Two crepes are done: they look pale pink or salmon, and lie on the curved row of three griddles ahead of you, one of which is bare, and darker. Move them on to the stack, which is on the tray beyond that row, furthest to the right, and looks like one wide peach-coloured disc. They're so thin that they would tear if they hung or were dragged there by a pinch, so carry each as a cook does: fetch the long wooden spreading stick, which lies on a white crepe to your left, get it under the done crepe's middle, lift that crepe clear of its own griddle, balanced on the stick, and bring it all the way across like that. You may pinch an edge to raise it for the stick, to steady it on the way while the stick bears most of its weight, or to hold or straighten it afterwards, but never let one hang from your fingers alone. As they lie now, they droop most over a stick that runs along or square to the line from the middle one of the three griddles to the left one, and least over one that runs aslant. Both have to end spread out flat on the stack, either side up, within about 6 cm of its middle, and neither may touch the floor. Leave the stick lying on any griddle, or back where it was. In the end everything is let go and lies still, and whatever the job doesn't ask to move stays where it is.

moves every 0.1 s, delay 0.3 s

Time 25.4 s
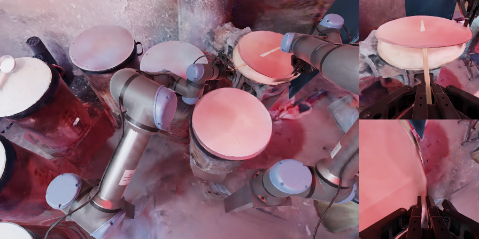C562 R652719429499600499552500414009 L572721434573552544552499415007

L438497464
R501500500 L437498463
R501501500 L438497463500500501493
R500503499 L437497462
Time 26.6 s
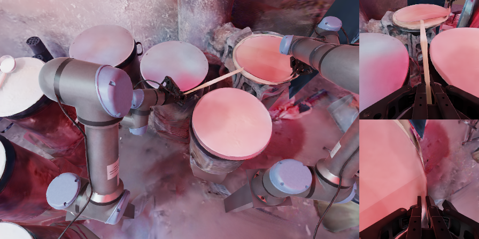C562 R652723429499600499552500415009 L502719393571555543552500415007

R500505499500500500527 L449501505502506497493
R500502499500500500527 L462502521503507495493
R501501500500500500516 L471503524502507494493
R500494499 L485502519502505496493
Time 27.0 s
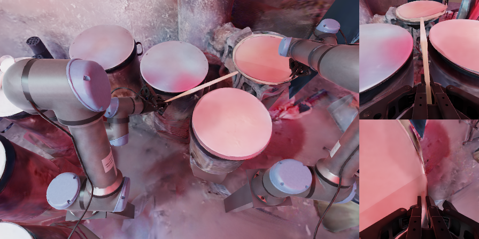C562 R652725429499600499552500415026 L482719390574553541548500412007

R500487499 L492501510501502498493
R498469499 L498500502
R496457500 L499500501
R478458496
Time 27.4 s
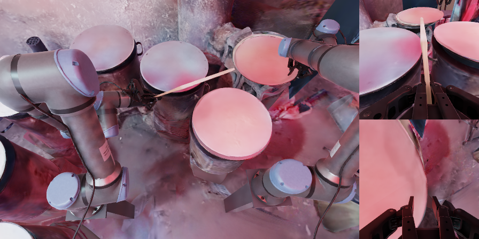C562 R652724429499600499552499415036 L477720395579549537543499410007

R461468493
R440483488
R431491485
R424497483
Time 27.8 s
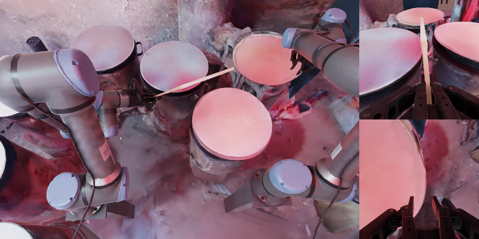C562 R645711428499600499552500415036 L476720396579549538544499410007

R423496484
R423497484
R423496484
R423497483
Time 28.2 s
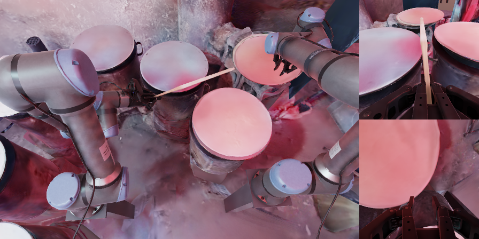C562 R618709423499600499552500414036 L476720396579549538544499410007

R423497483
R423497483
R423497484
R424498483
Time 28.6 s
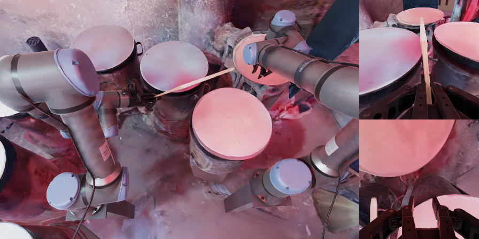C562 R589708417500600499552500415036 L476720396579549538543499410007

R425499483
R433504485
R440510487
R456523491
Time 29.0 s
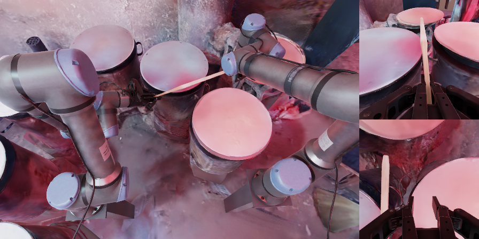C562 R561707412500600499552500415036 L476720396579549538543499410007

R466532493
R478536495
R482533495
R489523497
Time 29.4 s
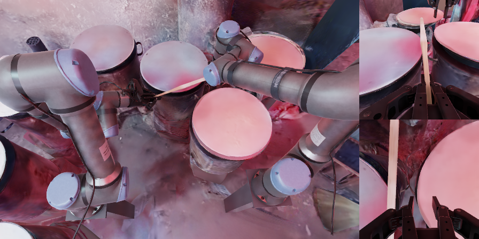C562 R541716408499600500552500415036 L476720396579549538543499410007

R493516498
R497507499
R499504499
hold
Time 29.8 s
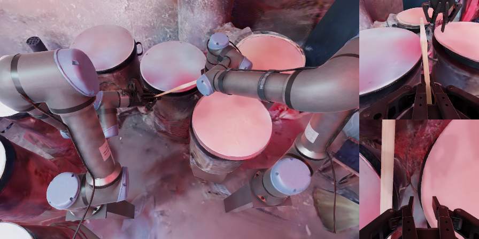C562 R537723408499600500552500414036 L476720396579549538543499410007

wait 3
R504505501
R508509502
R508511502
R504509501
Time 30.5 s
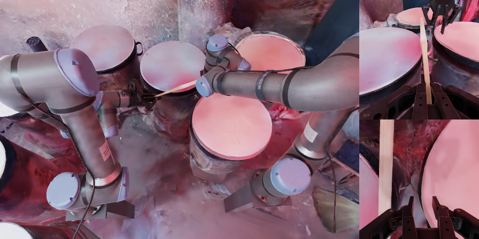C562 R537725407500600500552500415036 L476720396579549538543499410007

R501506500500500500492
R501504500500500500492
R501501500500500500476
R501501500500500500483
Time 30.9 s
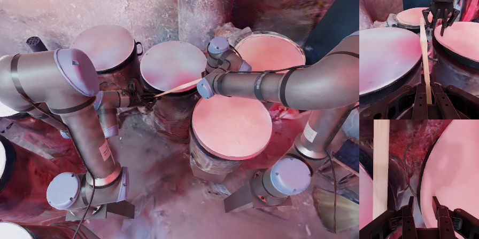C562 R539728408500600500552500415036 L476720396579549538543499410007

R501501500500501500473
R501501500500501500488
R500500501500500500489
R500500500499500500491
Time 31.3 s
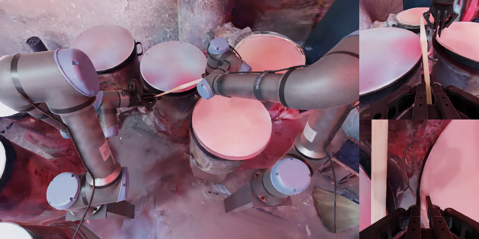C562 R539728408500600500552500415011 L476720396579549538543499410007

R500500500499500500491
R500500500500500500491
hold
hold
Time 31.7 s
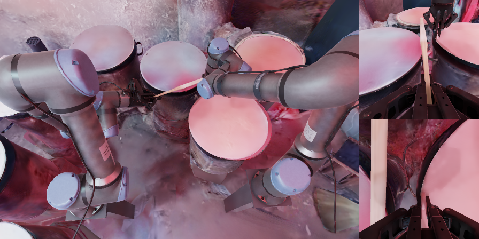C562 R539728408500600499551499414009 L476720396579549538543499410007

hold
hold
R500494499
R500489499
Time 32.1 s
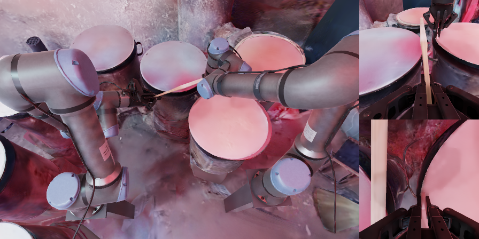C562 R539729408500600499552500414009 L476720396579549538543499410007

R500474499 L500500502500501500493
R499464499 L501500504501502500493
R500457498 L505500509501506499493
R501458496 L508501512501508499493
R500469497 L516503492501508499493
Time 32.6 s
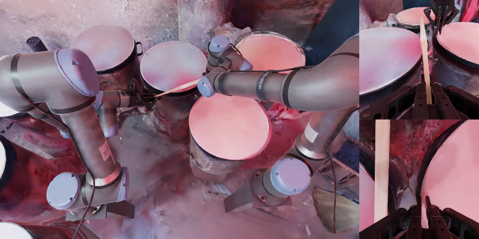C562 R540720407500600499552499414009 L477720397579549536542499409007

R499480498 L523505469501505499493
R499492500 L529506445
R499495500 L530506439
R499498500 L528505437
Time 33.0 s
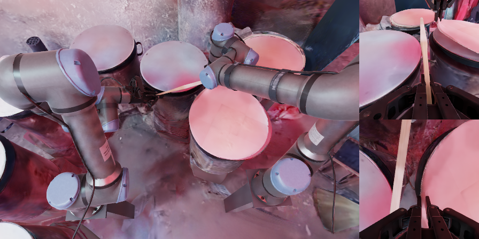C562 R540710406500600499552499414009 L483721391583547530534500406007

R499498500 L527503440
R499498500 L526502443
R499498500 L527501443
L524501450
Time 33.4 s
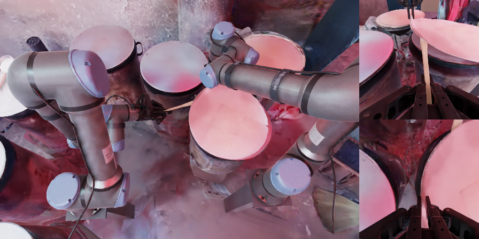C562 R540710406500600499552499414009 L492723371583547530534500406007

R499498501 L521501454499500500492
R499498502 L515497467500500500488
R499499502 L509493478500500500493
R499499504 L504480491500500500493
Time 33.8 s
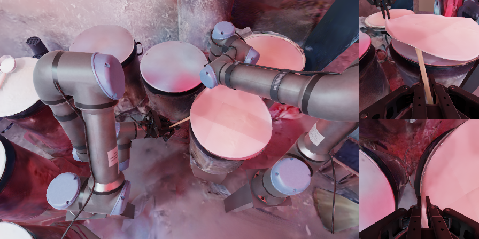C562 R540709406500600499552499415009 L500723352583547530534500406008

R498500505 L502470497500500500493
R499501504 L500470501
R499501503 L500478500
R500501502 L500490500
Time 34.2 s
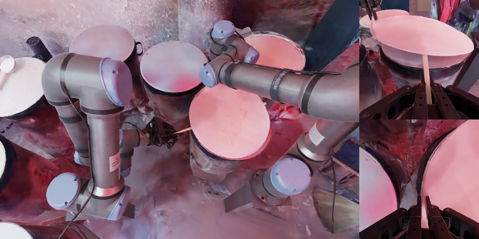C562 R539708407499600500552500415009 L503717347583548530534500406007

R501502501 L500495500
R501502500
R501502500
hold
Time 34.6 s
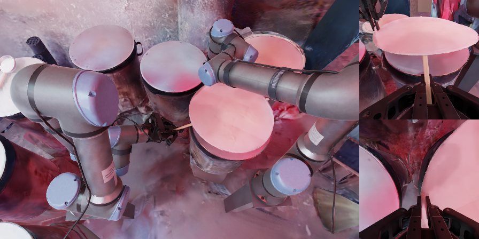C562 R539708408499600500552500415009 L503712347583547530534500406007

hold
hold
hold
hold
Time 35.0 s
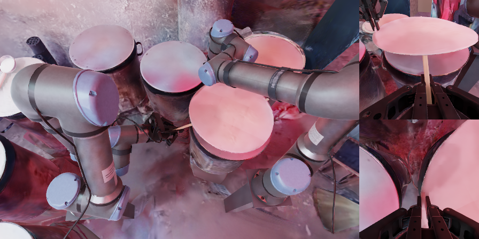C562 R539709408500600499552500415009 L503712347583547530534500406007

hold
R503499504 L503499504
R506498509 L507498508
R513496521500499500491 L517495520500499500493
R518494530500498500491 L524492528500498500493
R527491544500497500491 L535489541500496500493
R532490552500496500491 L540488547500496501493
R537490559500496500491 L546488553499496501493
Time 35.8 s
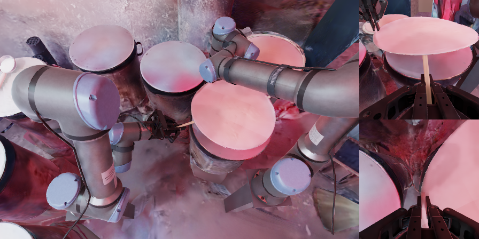C562 R544707416500600499553499415009 L509710355582547532536500407007

R537492561500495500491 L547489554499496501493
R537494562500495500491 L549492556499495501493
R537496562500495500491 L549494556500495501493
R537498562500495500491 L550496557499494501493
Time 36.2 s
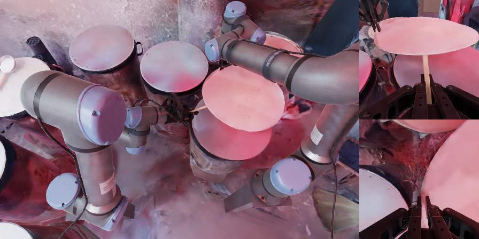C562 R556704434500600499557499418009 L524706371580548535540500408007

R537499563500495500491 L551498557499494501493
R537501563500494500491 L551500557499494501493
R537502563500494500491 L550502557500495501493
R535505560500495500491 L548504555499495501493
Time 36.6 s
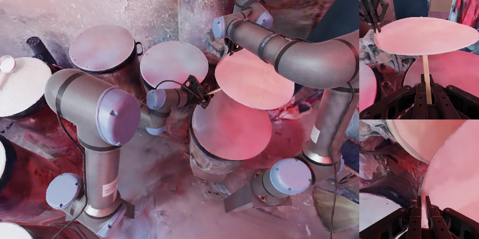C562 R571704457500600499563499422009 L543704392577550541547500412007

R534507558500496500491 L546506554499495501493
R532512553500496500491 L542511550499496500493
R531515550500497500491 L538514547
R528518544 L533519541500498500493
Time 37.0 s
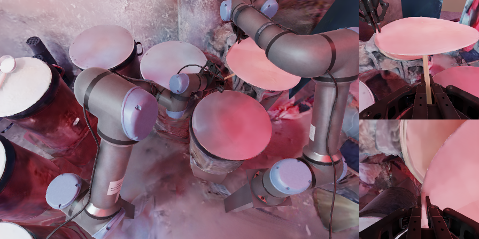C562 R584705480500600499568499426009 L561704413573551545553500415007

R526520542500499500491 L530521539
R521519533 L524521532
R517517527 L520518527
R511511517 L513512516
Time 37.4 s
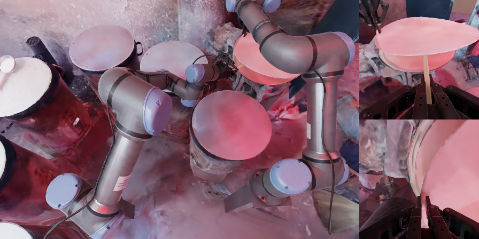C562 R595711497500600499570499428009 L574710429572550548555500417007

R508508512 L509509511
R503503505 L504505504
R501501503 L502503502
hold
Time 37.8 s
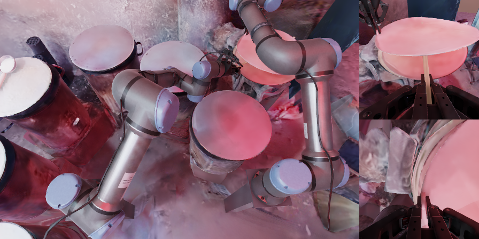C562 R601716504500600499570499429009 L579715437572550548555500417007

hold
hold
hold
L493501494
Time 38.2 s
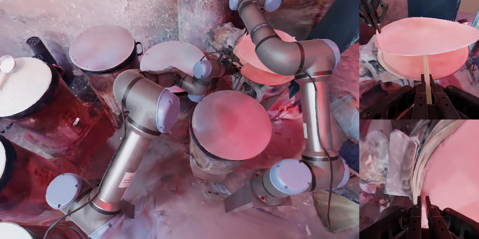C562 R601716505500600499570499429009 L580715437572550548555500417007

L486501489499499501493
L468499477
L455496470
L443496462
L442496460
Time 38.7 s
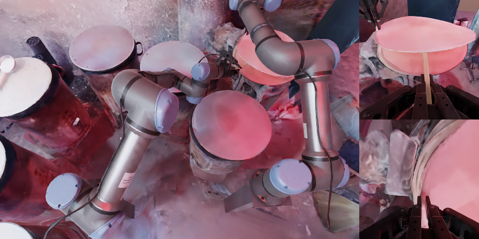C562 R601716505500600499570499429009 L575717433571552548556499417007

L441496459500500501493
R500501500 L441497459
R500504500500499500491 L441496460
R500508500 L441497460500500501493
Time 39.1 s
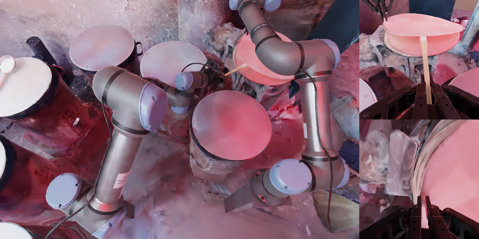C562 R601716505500600499570499429009 L553717419571552547556499417007

R500513499 L441496460
R500516499 L441496460499500502493
R500517499 L441495460
R500517500 L441495459499500502493
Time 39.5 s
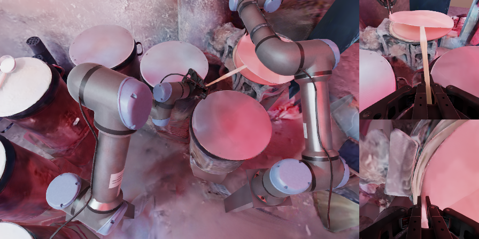C562 R601718505500600499571499429009 L531716404570554547556500417007

R500517500 L441496459
R500518500 L441496460499500501493
R500516500 L444496464500499500493
R500514499 L447496468501498499493
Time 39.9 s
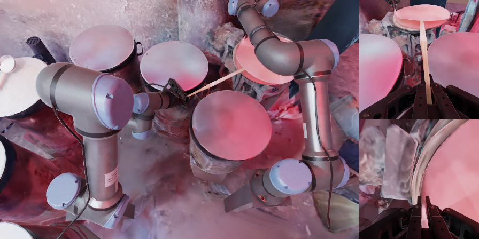C562 R601724505500600499571499429009 L509715389569556546556500417007

R500509499500499500527 L456497480504495496493
R500505499500499500527 L462498490506493493493
R500500500500500500527 L472502511506489493493
R500498499500500500516 L476506525504486495493
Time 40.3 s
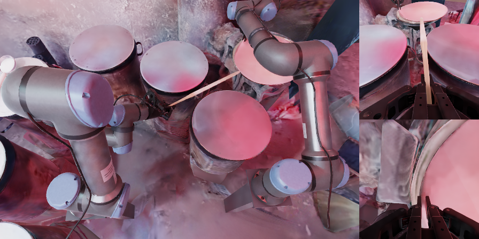C562 R601729505500600499571499429009 L489714377568555549558500419007

R501486495 L482510542502482498493
R502474491 L482511549500480499493
R504456486 L486512550500480500493
R505448483 L487513546500482500493
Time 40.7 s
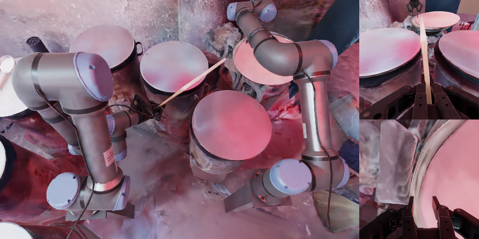C562 R601729504500600499571499430036 L480716385562547563571500430007

R505446482 L492515531501488500493
R505448483 L495516520501492500493
R504464488 L498516507501497499493
R504476492 L500514503
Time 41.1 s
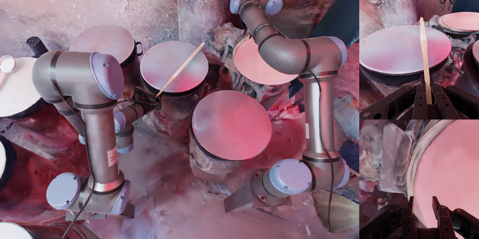C562 R602713499500600499571499430036 L475721402546547575585500448007

R502490497 L500510500501500499529
R502493498 L500506501501500500529
R501497500 L500503500500500500529
R501497500 L500501500500500500519
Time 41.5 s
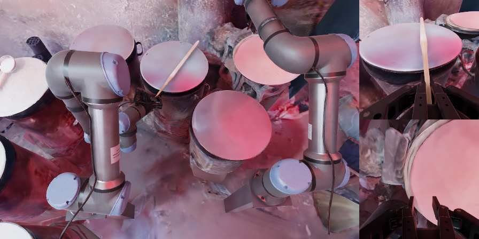C562 R603703495500600499571499430036 L475726403545545577587500450007

R501497500 L500500500500500500506
R501497500
R501498500
hold
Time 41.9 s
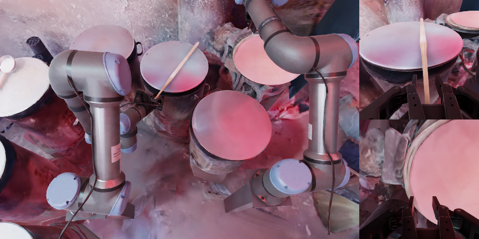C562 R603703495500600499571499430036 L475727403545545577587500450036

hold
L499493499
L498486497
L495469492
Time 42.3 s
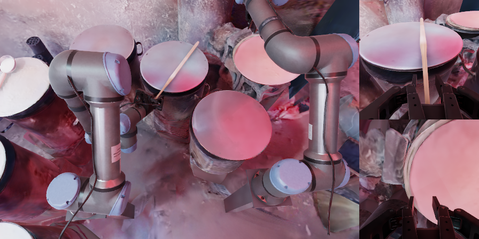C562 R603702495500600499571499430036 L475727403545545577587500450036

L493458489
L492449487
L493450487
L495461490
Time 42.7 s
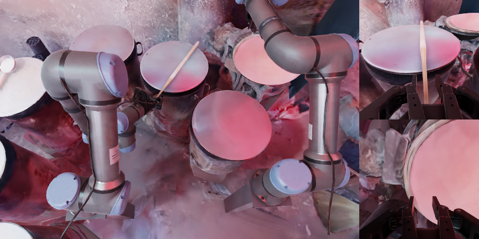C562 R603702495500600499571499430036 L473718401545545577587500450036

L496473493
L498489497
L499495499
hold
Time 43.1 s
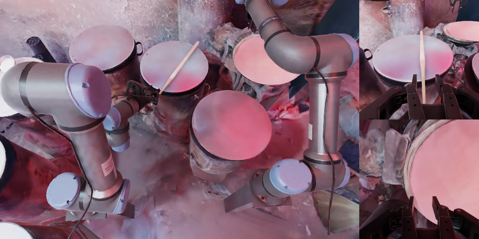C562 R603702495500600499571499430036 L471702397545545577587500450036

hold
hold
hold
hold
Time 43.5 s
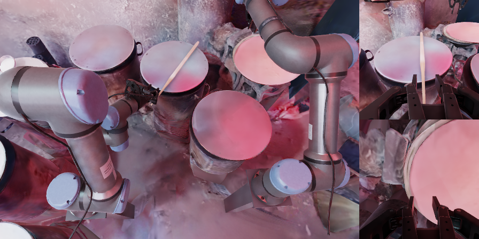C562 R603702495500600499571499430036 L471702397545545577587500450036

hold
hold
hold
hold
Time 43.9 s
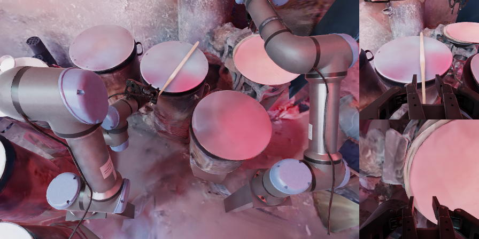C562 R603702495500600499571499430036 L471702397545545577587500450036

hold
hold
hold
hold
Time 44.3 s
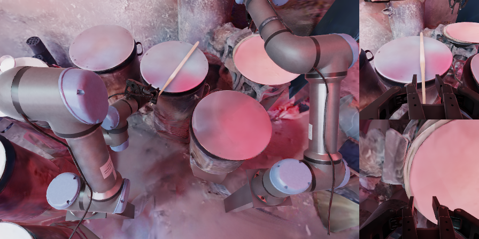C562 R603702495500600499571499430036 L471702397545545577587500450036

done
